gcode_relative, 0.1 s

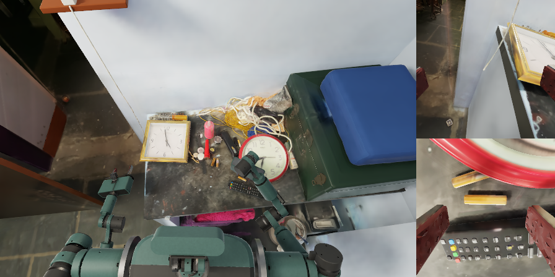R 391 -216 56, 1 0 -100, -44 -90 0, 57. L 412 407 81, 95 -2 -32, 8 -95 30, 86. Camera 47 -48 1179, 45 2 -89, 2 -100 -1

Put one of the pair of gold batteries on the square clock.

T1 G91 G1 X-0.3 Y-0.5 Z0.5 A0.0 B0.0 C0.0 S57.4
